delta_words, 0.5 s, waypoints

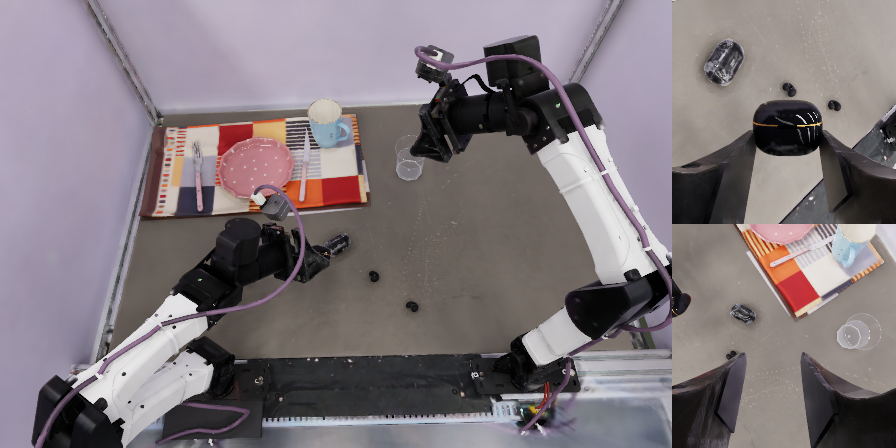R 119 597 507, -73 55 40, 49 2 87, 47. L -79 799 381, 68 47 56, 73 -53 -44, 54. Camera 951, -4 87 50, 100 5 0

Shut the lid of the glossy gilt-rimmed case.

R right 0 open 1 L left 33 down 79 away 11 tipnear 14 ccw 14 tipleft 32 close 41
